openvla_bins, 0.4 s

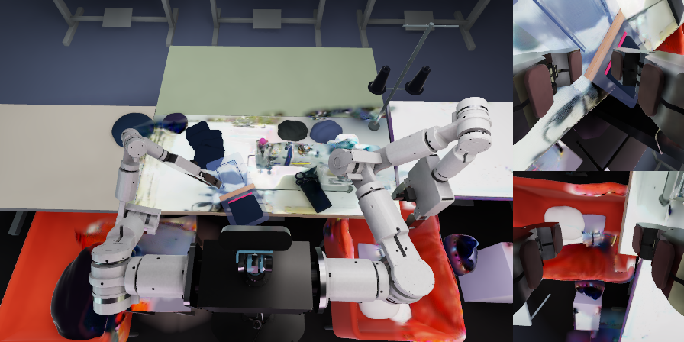R 524 150 1113, 2 48 87, 0 -88 48, 101. L -194 61 1438, 61 42 67, 68 16 -72, 49. Camera 1393, -1 -46 -89

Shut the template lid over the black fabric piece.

128 128 128 128 128 128 255 118 122 136 124 141 114 120
